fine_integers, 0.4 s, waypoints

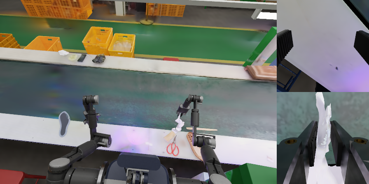R 657 -370 105, 10 0 -99, -11 -99 -1, 17. L 458 424 179, -3 4 -100, 67 -74 -5, 75. Camera -84 0 1301, 64 4 -77, 9 -100 2
65690,-36971,10479,-31278,1733,-1617,1658,45764,42368,17899,-28928,-11047,278,7480

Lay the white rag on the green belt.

72634,-35503,5764,-30988,1738,-3837,0,45567,42269,17799,-28945,-11027,294,7480
